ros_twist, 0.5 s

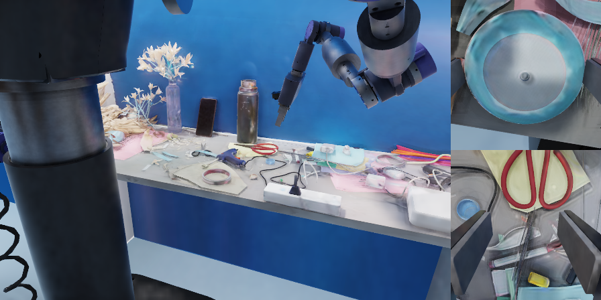R 648 -229 137, 8 26 -96, 100 -2 8, 46. L 394 449 38, 8 1 -100, 20 -98 0, 84. Camera -386 -418 426, 87 33 -36, 36 -93 0

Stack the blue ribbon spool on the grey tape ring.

right_twist: {linear: {x: 0.000, y: 0.000, z: 0.000}, angular: {x: 0.00, y: 0.00, z: 0.00}}
right_gripper: {position: 0.045}
left_twist: {linear: {x: -0.007, y: -0.007, z: -0.008}, angular: {x: -0.01, y: 0.00, z: 0.00}}
left_gripper: {position: 0.090}
